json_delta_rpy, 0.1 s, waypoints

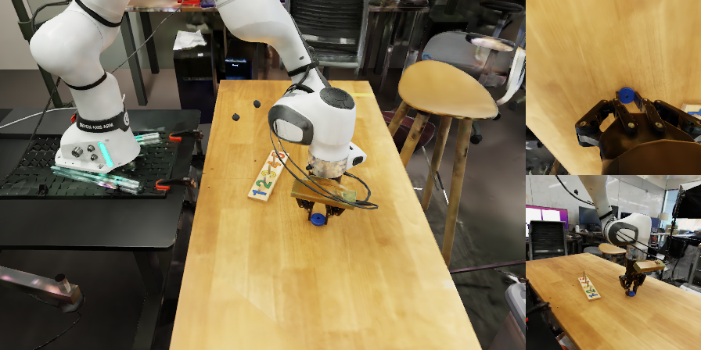R 564 -192 16, 0 0 -100, -96 27 0, 38. Camera 438 -849 731, -2 75 -66, 100 3 1

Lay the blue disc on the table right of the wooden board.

{"arm": {"position": {"x": 10.5, "y": 0.7, "z": -3.1}, "rotation": {"roll": 0.0, "pitch": 0.1, "yaw": -0.3}, "grip": 0.00}}
